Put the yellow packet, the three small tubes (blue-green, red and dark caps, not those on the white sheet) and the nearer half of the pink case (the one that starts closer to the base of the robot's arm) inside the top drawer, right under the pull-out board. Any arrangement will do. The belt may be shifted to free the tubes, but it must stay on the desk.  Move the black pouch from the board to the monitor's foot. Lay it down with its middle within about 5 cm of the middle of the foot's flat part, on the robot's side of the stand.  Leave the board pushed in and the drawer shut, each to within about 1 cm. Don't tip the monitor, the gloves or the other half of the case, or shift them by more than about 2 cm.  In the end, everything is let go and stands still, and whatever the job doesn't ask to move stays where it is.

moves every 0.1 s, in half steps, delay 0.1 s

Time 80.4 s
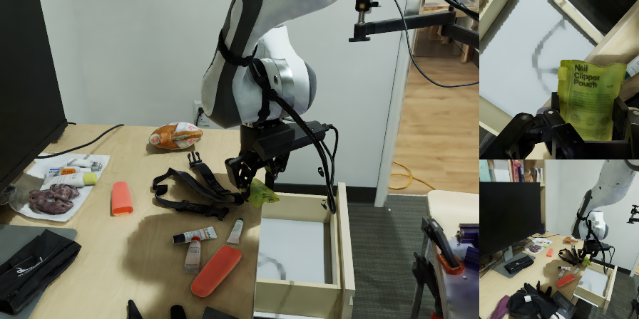C531 R508648462499600503416501445053e545498391

R526482558503480510490e538484554
R531482562503480510490
R533480567504476510490
R541480575505472509490
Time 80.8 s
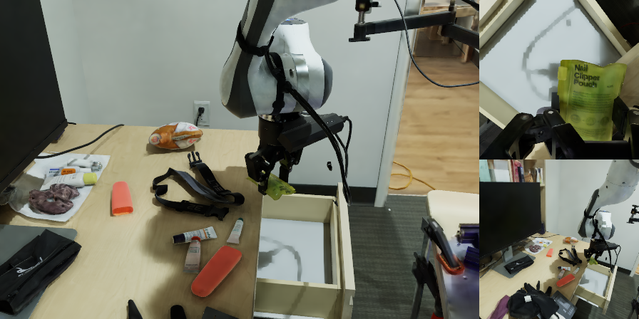C531 R518648469497600503424500436053e549497399

R529480561505480509490
R532484565505478509490
R533488567505474509490
R543492576507470509490
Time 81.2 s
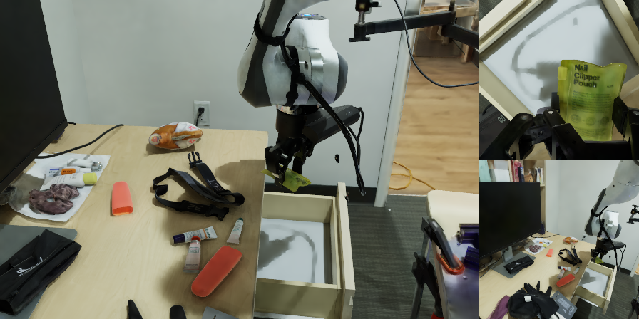C531 R525648476495600503430499428053e553496404

R529490566505478509490
R522510567507478509490
R511532567507474509490
R507552572507470509490
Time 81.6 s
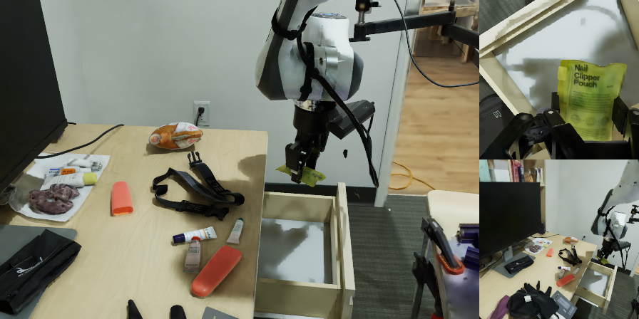C531 R534650482493600503441498419053e558498412

R502574574508470507490
R496592574508470507490
R488602571508472507490
R481578562508480507490
